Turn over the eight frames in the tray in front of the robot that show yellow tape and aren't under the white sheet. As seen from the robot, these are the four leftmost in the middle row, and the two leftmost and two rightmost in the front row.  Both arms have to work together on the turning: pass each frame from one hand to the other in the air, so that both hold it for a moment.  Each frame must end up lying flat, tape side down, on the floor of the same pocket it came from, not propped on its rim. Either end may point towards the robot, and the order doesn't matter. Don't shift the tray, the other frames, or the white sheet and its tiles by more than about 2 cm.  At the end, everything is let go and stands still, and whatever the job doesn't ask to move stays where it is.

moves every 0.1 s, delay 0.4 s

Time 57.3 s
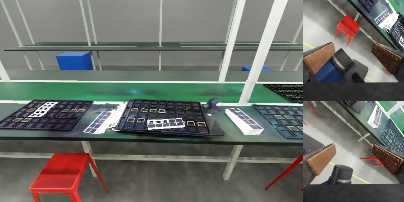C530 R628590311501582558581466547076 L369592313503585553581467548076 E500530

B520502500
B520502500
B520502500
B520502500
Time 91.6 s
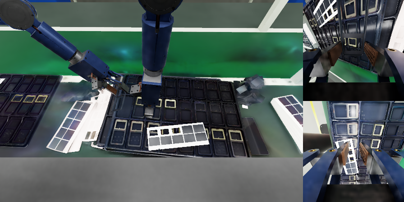C557 R497604308495600501510499599025 L471612335551586501415550517048 E500557

R506510498 L503509503504499511500
R504509499 L502508502503499510500
R503509498 L501508502503499509500
R503509498 L502508502503499509500
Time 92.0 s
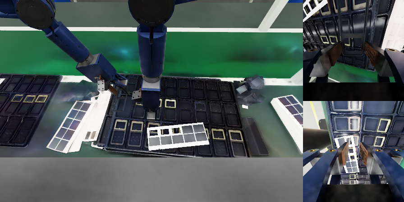C557 R499608307500600500509500600025 L470616337534594508407533516048 E500557

R503508499 L502507501502499508500
R503507499 L502506501502499506500
R502506499 L501506501502499505500
R502506499 L500506501502500505500
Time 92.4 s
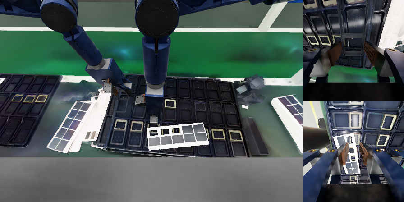C557 R501612306500600500509500600025 L470620338519597513403517515048 E500557

R502506499 L500505501501499504500
R501505499 L501505500501499503500
R501505499 L501504501501500503500
R501504500 L500503501501500503500
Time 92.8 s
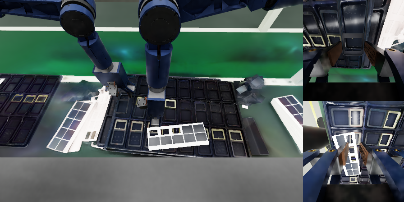C557 R502615305500600500509500600025 L471622339509598517401507514048 E500557

R501503500 L500503500
R500502500 L501504500
R500502500 L500504501
R500502500 L500503500
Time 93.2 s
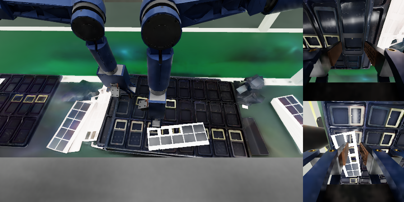C557 R502617305500600500509500600025 L471624339504598518401501513048 E500557

R500502500 L500503500
R500502500 L500503500
L500503500
R500502500 L500503501
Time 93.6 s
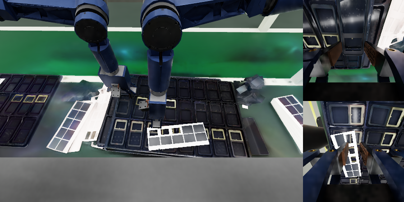C557 R503618305500600500509500600025 L471625340503598520401500513048 E500557

R500502500 L500503501
R501502500 L500503500
R500502500 L500503500
L500502500
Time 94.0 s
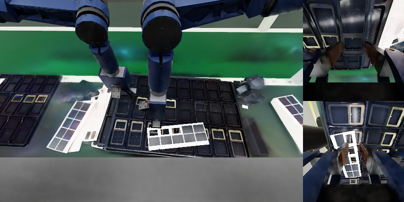C557 R503618305500600500509500600025 L471626340503598520401500513048 E500557

R500502500 L500502500
R500502500 L500503500
L500502500
hold
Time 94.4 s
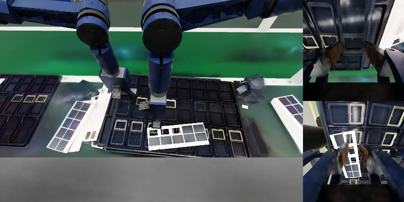C557 R503619305500600500509500600025 L471627340503598520401500513048 E500557

hold
hold
R500502500 L499507500
R500504500 L498512500499499500500
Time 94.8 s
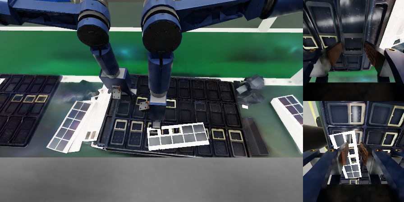C557 R503619305500600500509500600025 L471627340503598520401500513048 E500557

R501504500 L499510499
R501505500 L500506499
R500507499 L500505500
R500507499 L500503500500500501514
R500507500 L500501500500500501508
R495505500 L500494499500500499505
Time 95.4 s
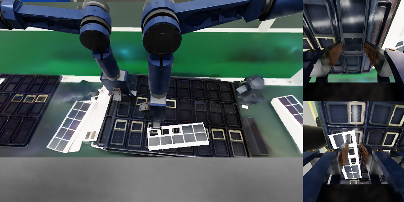C557 R503620305500600500509500600025 L471631340503598519401500513048 E500557

R491502500 L499489499499500497500
R494501500 L498493500
R493502499 L498494499498500497509
R488502500 L498492497497501494509
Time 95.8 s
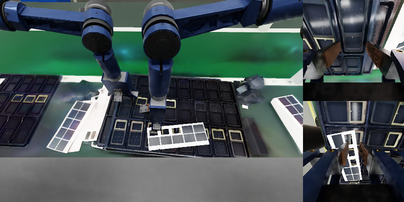C557 R503623305500600500509500600025 L471632339502598518401500512056 E500557

R486502500 L496491498496500493507
R488502500 L496493499497500494500
R489502499 L496494498497500494500
R487502499 L495493496496500493500
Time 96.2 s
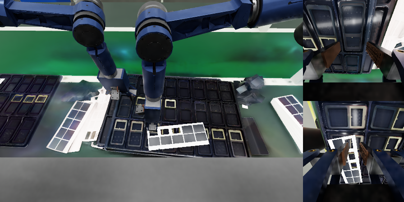C557 R499624305500600500509500600025 L470628339507599516401505513060 E500557

R486502500 L495493496496500493500
R489502500 L495495497497500494500
R489501500 L494495496497500494500
R487501499 L494495495496500493500
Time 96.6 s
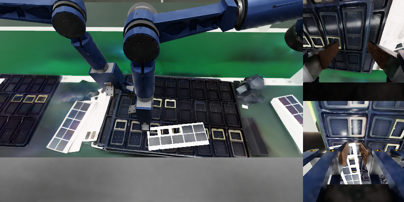C557 R493624306500600500509500600025 L469624338518598511402516513063 E500557

R486502499500501499500 L494495495496500493500
R488502500 L494496496497500494500
R488502499 L494496496497500494500
R487502499 L493496494496500493500
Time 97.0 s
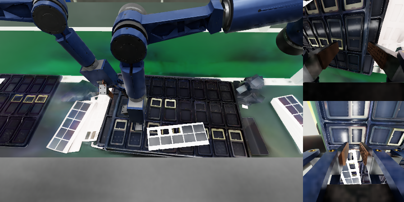C557 R488624306500600500509500600025 L467621336528596505405527513063 E500557

R486503500 L492496494496500493500
R488502500 L493497496497500494500
R489502499 L494498496497500494500
R489503499 L494498494496500494500
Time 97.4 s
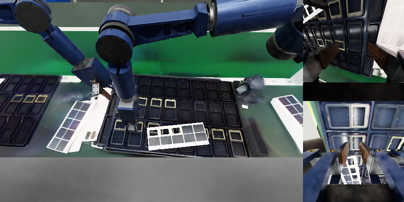C557 R482625306500600500510500599025 L465619333537593499408537512063 E500557

R489503499 L494498495496499495500
R490503500 L494498496497499495500
R492503500 L495499496498500496500
R493503499 L496500497498500497500
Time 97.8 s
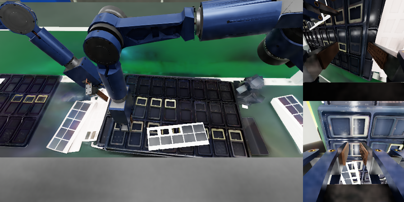C557 R477626306500600500510500599025 L463617331547588494412547510063 E500557

R494503499 L497500498498500496500
R494504500 L497500498498500496500
R494503500 L498500498498500497500
R495503499 L498500498498500498500
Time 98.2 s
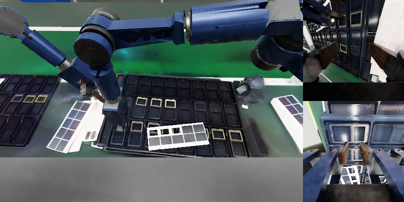C557 R473626306500600501510499599025 L460616329553585491416553508063 E500557

R496503500 L498500498498500498500
R496503500 L498500499499500497500
R496503500 L498500499
R497502500 L498500498499500499500
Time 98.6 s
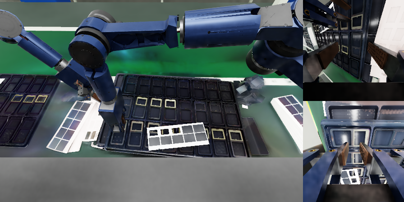C557 R470627306500600501510499599025 L460616328557581488419558507063 E500557

R498502500 L499500499499500498500
R499501500
R499502500
R499503500 L500500499
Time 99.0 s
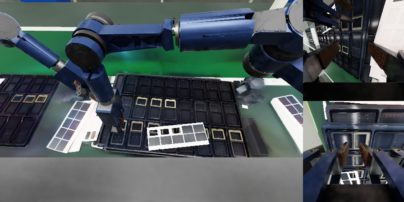C557 R469628306500600500510500599025 L459616328560579487421561506063 E500557

R499503499
R499503500 L499500500
R499503500
R499503500 L499500499
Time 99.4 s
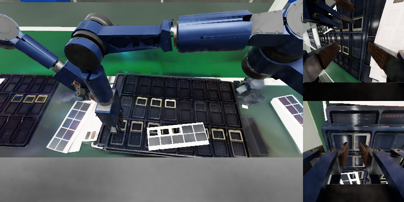C557 R468629306500600500510500599025 L459616327561578486422562505063 E500557

R499503500
R499502500
R499502500 L499500499
R499503500
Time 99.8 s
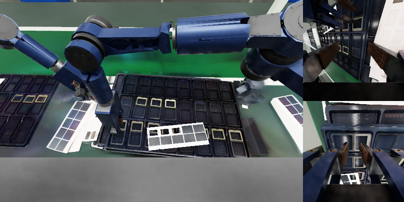C557 R468630306501600500510500599025 L458616327561578486422562505063 E500557

R499503500
R499502500
hold
hold
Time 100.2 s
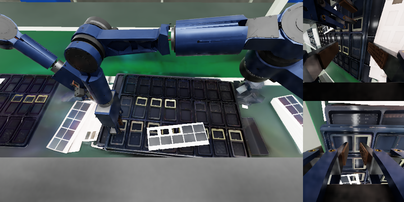C557 R467630306501600500510500599025 L458615327561578486422562505063 E500557

hold
hold
R500505500
R500508499499501501500
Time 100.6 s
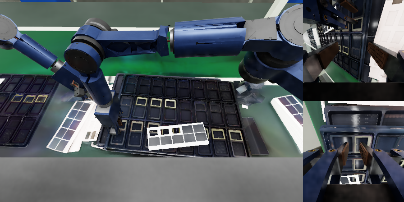C557 R467631306501600500510500599025 L458615327561578486422562505063 E500557

R500507499
R501506500
R500505500
R500503500
R500501500500500500482
R500501500500500500482
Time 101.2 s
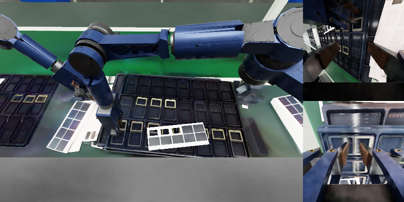C557 R467634306500600499511501599025 L458615327561578486422562505063 E500557

R500501500501500500490
hold
hold
hold
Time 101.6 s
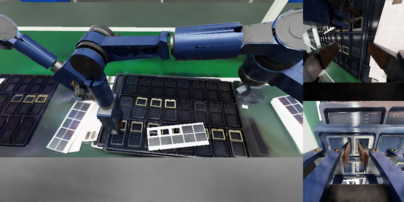C557 R467634306500600500511500599014 L458615327561578486422562505063 E500557

R500495500 L500497498499501497500
R500490500 L501494497498501493500
R500485501501501505500 L501492497498501490500
R500481501502502510500 L501490496498501488500
R503478501503502513500 L501488496497501486500
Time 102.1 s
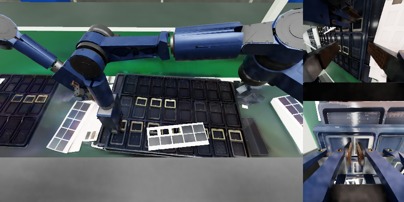C557 R467634306500600500511500599010 L458615327562577486422563506063 E500557

R503475502504503516500 L502487495496501484500
R503475501504503516500 L502487495496501484500
R504473503504503516500 L501487495496501484500
R505474502504503516500 L502486495496501483500
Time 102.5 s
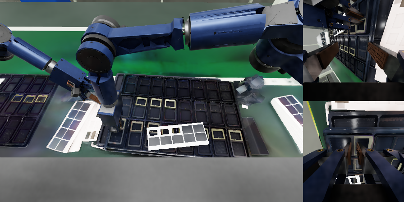C557 R467628305489599502513499599010 L459610325573566481434575506063 E500557

R504474503503503516500 L502486495496502484500
R505474502503503516500 L502487494496502484500
R504475501504503516500 L502486495497501484500
R503474504504503516500 L502486495496501484500
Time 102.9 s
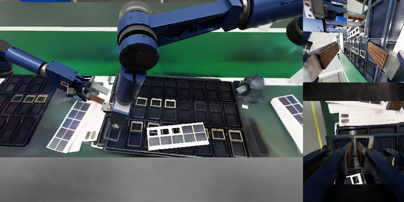C557 R467617305465593509518497598010 L460603322587544476456590503063 E500557

R504475501504503516500 L502487494496502484500
R503475502504503516500 L502487494497502484500
R502475501505502516500 L502486495497502483500
R501474503505503516500 L502487495496502484500
